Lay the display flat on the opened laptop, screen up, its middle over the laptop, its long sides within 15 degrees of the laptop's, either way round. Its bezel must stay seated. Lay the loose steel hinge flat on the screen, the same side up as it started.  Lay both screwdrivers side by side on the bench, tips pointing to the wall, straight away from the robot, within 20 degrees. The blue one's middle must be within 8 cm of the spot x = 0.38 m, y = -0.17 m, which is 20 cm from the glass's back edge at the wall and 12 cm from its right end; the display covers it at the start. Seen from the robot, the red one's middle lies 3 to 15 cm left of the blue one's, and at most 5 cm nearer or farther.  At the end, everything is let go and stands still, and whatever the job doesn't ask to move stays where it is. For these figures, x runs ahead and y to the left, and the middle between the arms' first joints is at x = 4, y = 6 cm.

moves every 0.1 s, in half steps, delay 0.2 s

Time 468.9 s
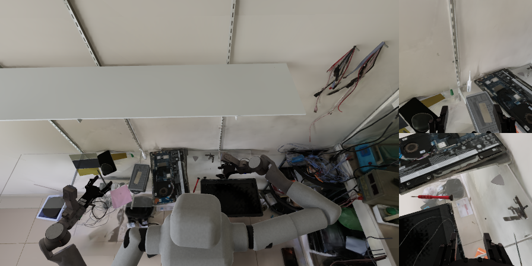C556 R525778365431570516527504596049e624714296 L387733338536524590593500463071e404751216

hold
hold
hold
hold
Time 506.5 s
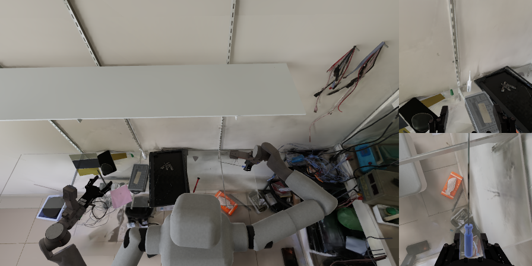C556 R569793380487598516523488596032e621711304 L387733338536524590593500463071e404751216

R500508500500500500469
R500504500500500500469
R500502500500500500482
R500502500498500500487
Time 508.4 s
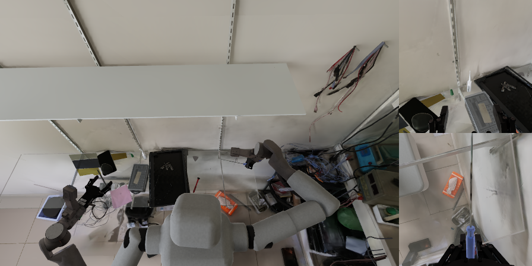C556 R570785379487598515523488597014e621709302 L387733338536524590593500463071e404751216

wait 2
R498500500e500500502
R488504497499502506490e500506500
R474508494497504512490e504514498
R465514487496506518490e507524495
R457516484496508524490e509530489
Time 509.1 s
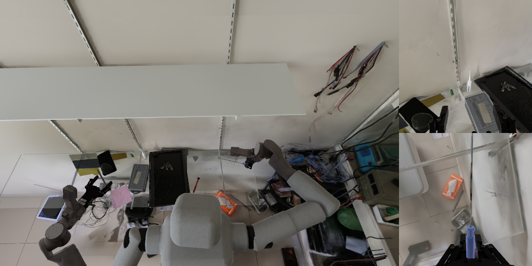C556 R568784380485598516524488596014e621710302 L387733338536524590593500463071e404751216

R453516482493512530490e510534483
R453512482493518531490e512536479
R460510480493522533490e513538471
R466506479491524533490e513536465
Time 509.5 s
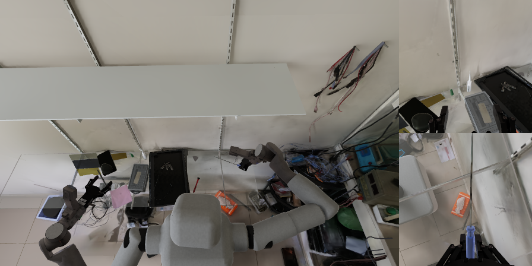C556 R559786377468594515533496594014e623715299 L387733338536524590593500463071e404751216

R478504480489528533490e512532459
R488500481489532531490e512528453
R502500480487536527490e511520447
R514498479486536525490e509510445
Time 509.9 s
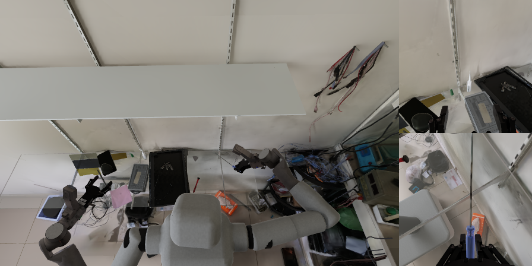C556 R552785374449584518550511586014e625722292 L387733338536524590593500463071e404751216

R526498478484538521490e507500444
R536498479483538514490e505490444
R540498478483536510490e503480448
R544496478483534506490e501468450
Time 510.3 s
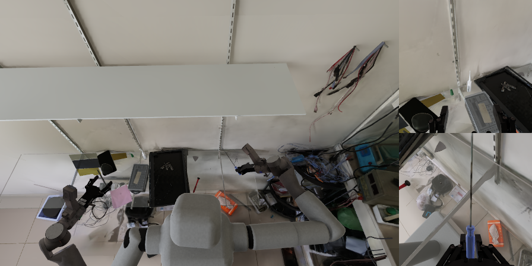C556 R554784371441577525566527570014e627724282 L387733338536524590593500463071e404751216

R545502470482532502490e498454458
R542510462478530498490e495446465
R536510459476524494490e494442475
R528508460479520492490e491442487
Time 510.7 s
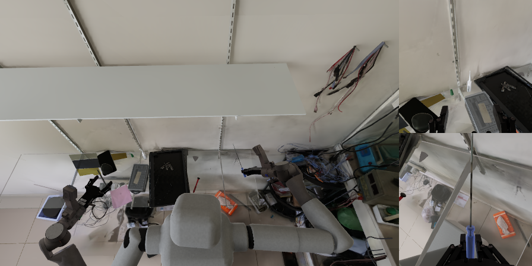C556 R563781367444577532580539545014e627717272 L387733338536524590593500463071e404751216

R520506462479516490490e490442495
R512508461477512488490e487444505
R505508462479508488490e487446513
R498510462479504490490e486450517
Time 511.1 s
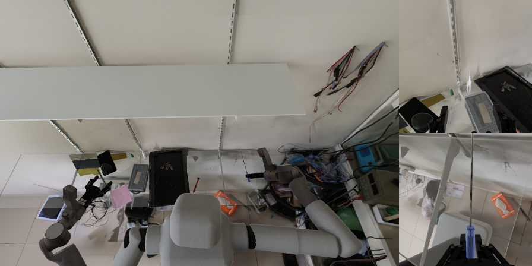C556 R568781361452583528587541529014e626707268 L387733338536524590593500463071e404751216

R493510463481502490490e486454521
R491510467483500490490e486462521
R491510469485498491490e488468521
R490510475487498493490e490476519
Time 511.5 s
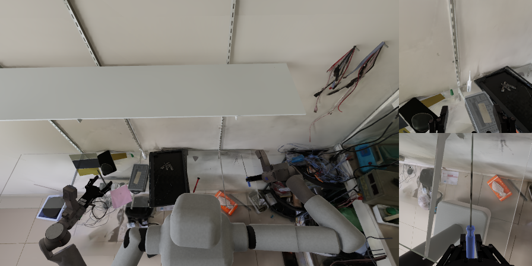C556 R568782353460590517591537519014e623696272 L387733338536524590593500463071e404751216

R492508479490498495490e493484515
R495506487494500497490e495490508
R499504494e498496504
hold
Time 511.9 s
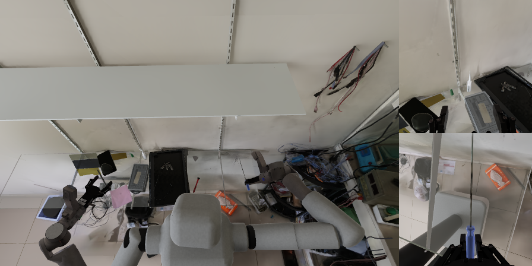C556 R566783349464593510592534517014e621691275 L387733338536524590593500463071e404751216

hold
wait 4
R498512500
R498524500
R494526499
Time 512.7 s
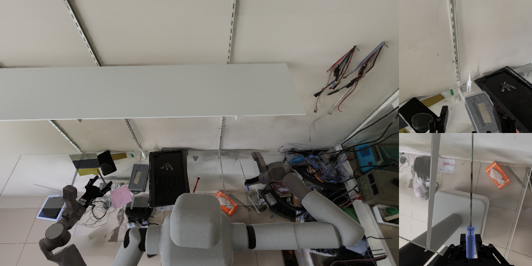C556 R566784348464593510593534516014e621692276 L387733338536524590593500463071e404751216

R494528497e516538505
R494530499e516542505
R492524499
R496518500
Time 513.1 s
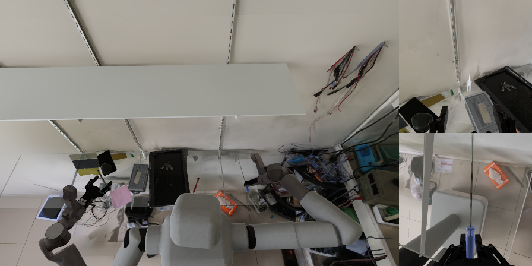C556 R566789348465593510593533516014e623696277 L387733338536524590593500463071e404751216

R500516500
R500512500500500500515
R500506500500500502515
R500502502500500502512
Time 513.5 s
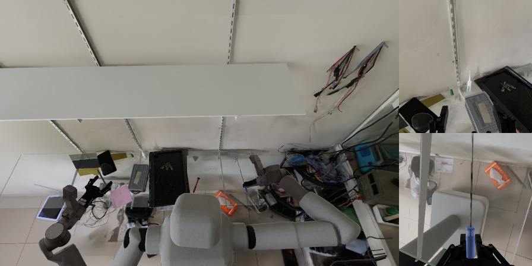C556 R565793348464593509593534516014e624699278 L387733338536524590593500463071e404751216

hold
hold
hold
hold
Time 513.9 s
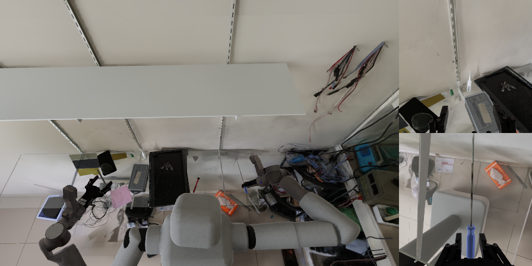C556 R565793348464593509592534516027e624700278 L387733338536524590593500463071e404751216

R504486498
R508474497
R512464499
R510462499
R504466500502490498500
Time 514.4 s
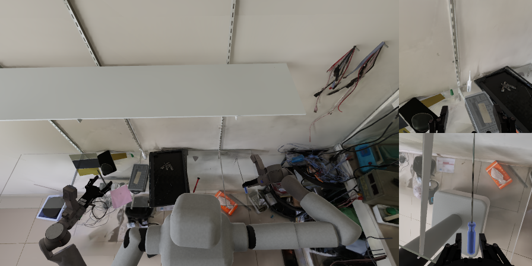C556 R566790348463593509592535516027e623698277 L387733338536524590593500463071e404751216

R496470500500482498500
R487474505502476500500
R484484503502470500500
R482486502500466502500
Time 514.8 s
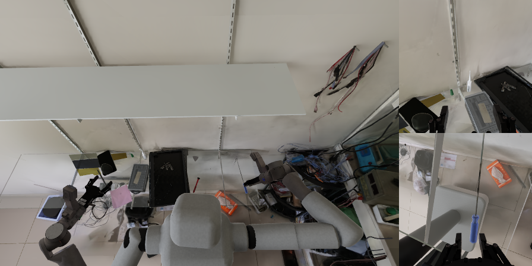C556 R566783347464593505591534525027e623696276 L387733338536524590593500463071e404751216

R480486502500466502500e495490534
R484490501500468500500
R486492497498468498500
R484490497498468500500e477448536
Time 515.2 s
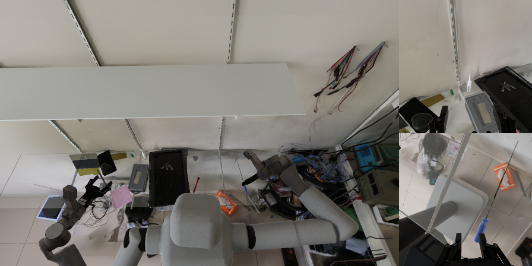C556 R562780348463593497582534547027e624700282 L387733338536524590593500463071e404751216

R486490499500466500500e469434535
R500496498500480496500
hold
hold
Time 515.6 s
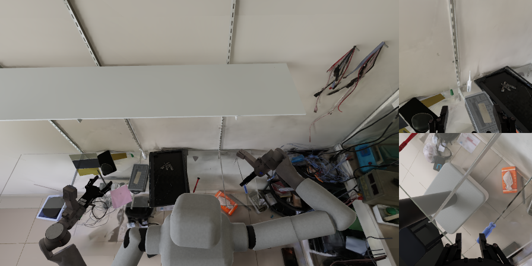C556 R559777347464592489569535564027e620693288 L387733338536524590593500463071e404751216

hold
R502500502e500498500
R506500505502502502500e503504492
R511498509507502507500e510514477
R515498511511504511500e517528465
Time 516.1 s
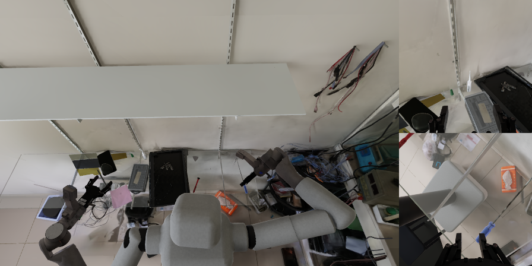C556 R560778347464593489568534564027e620692288 L387733338536524590593500463071e404751216

R513500511513502515500e522538460
R507502511514500519500e522550460
R497504510514496521500e522560462
R483504508516492524500e521570470
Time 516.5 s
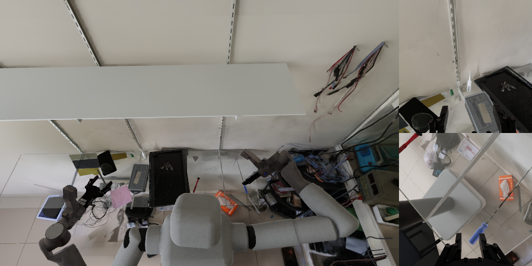C556 R563778349457590496566534566027e623698282 L387733338536524590593500463071e404751216

R469506507518486526500e516578479
R451508506518478526500e513582493
R438508500518470524500e507582511
R428508495518464522500e502578524
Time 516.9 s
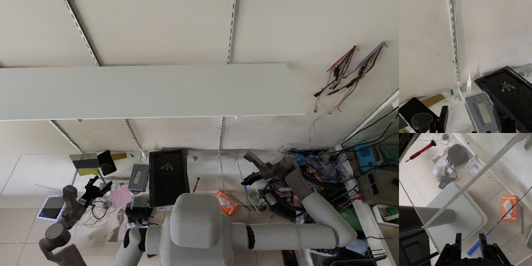C556 R559780351444583501555536576027e627711277 L387733338536524590593500463071e404751216

R420504493516460518500e497570538
R421504491517456514500e491562549
R423504487517454510500e489548555
R433506484516456503500e487534557
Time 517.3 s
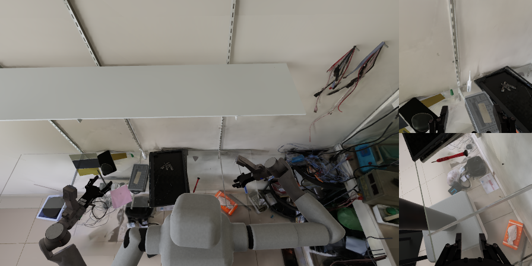C556 R547783349435576495531533589027e627725281 L387733338536524590593500463071e404751216

R443504483516458499500e485522557
R455504484514462497500e485514553
R465504485511466495500e486506545
R475502490508474497500e489502535
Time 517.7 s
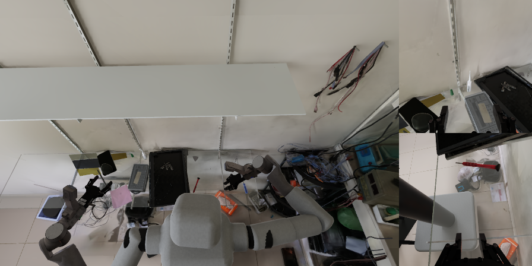C556 R534785345437575482498522598027e624733293 L387733338536524590593500463071e404751216

R486500497506486499500e494500520
R496500500e497500508
hold
hold
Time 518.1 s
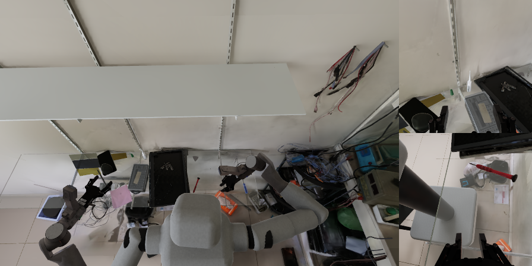C556 R530786343442578477484517597027e622733299 L387733338536524590593500463071e404751216

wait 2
R488498501502494502500e495502510
R463496507505484509500e487504533
R432492514513470515500e472504562
R406486515518458518500e456498588
R390484512520446518500e436482609
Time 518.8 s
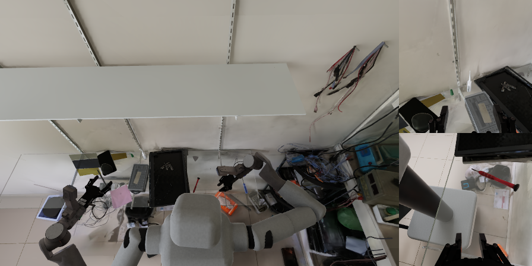C556 R525785344441576474474513596027e620733304 L387733338536524590593500463071e404751216

R389488508525438514500e419458619
R401496507530436505500e405432614
R421502507530436497500e396410599
R447508513531440491500e392396578
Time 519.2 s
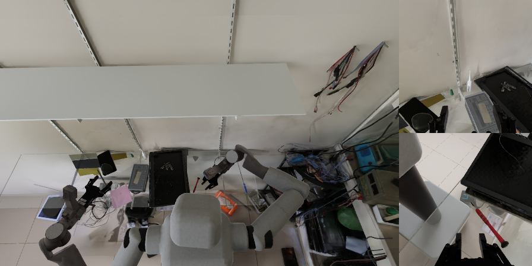C556 R506783345443573463442496582027e609731322 L387733338536524590593500463071e404751216

R472512525530448485500e397394553
R493510531528458482500e407402532
R503506532524470484500e428422513
R506502525515484489500e455452504
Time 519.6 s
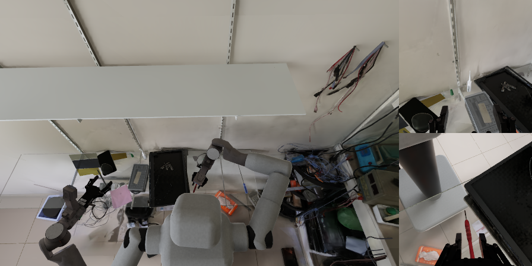C556 R493785347466585459411485543027e586711339 L387733338536524590593500463071e404751216

R501500514507496495500e482480500
R501500506
hold
hold
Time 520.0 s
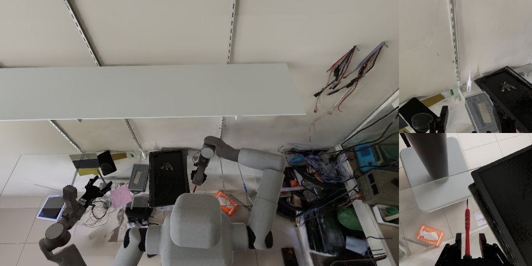C556 R494786351476590464406488532027e578701340 L387733338536524590593500463071e404751216

hold
R496510496
R495520489
R494528483
R495522486e486486501
R497524490e484484501
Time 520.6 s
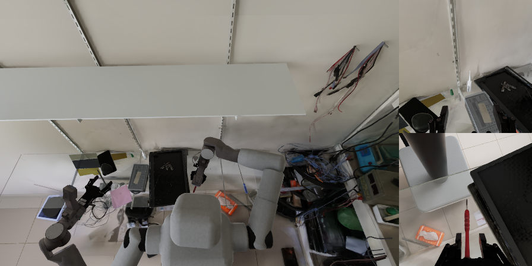C556 R493788350476590465406488533027e577701341 L387733338536524590593500463071e404751216

R502526496
R502522498
R500516496
R498508498498500502473
